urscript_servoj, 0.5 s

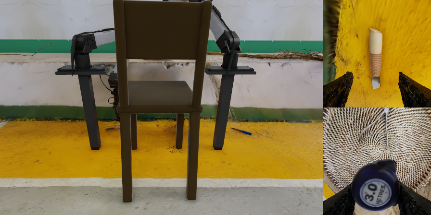R joints 32 138 123 -63 -6 -25, 432 -32 457, 12 20 -97, 84 -54 -1, 57. L joints -30 174 51 38 -7 40, 198 222 71, 13 5 -99, -93 -35 -14, 69. Camera -830 5 585, 92 -3 -39, -3 -100 1
servoj([0.5530, 2.4041, 2.1479, -1.0961, -0.1057, -0.4429]) # right
rq_move(102) # right
servoj([-0.5311, 3.0388, 0.8918, 0.6693, -0.1272, 0.6917]) # left
rq_move(67) # left

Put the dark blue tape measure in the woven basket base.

servoj([0.5533, 2.3898, 2.1418, -1.0937, -0.1072, -0.4434]) # right
rq_move(213) # right
servoj([-0.5311, 3.0391, 0.8836, 0.6728, -0.1272, 0.6917]) # left
rq_move(66) # left
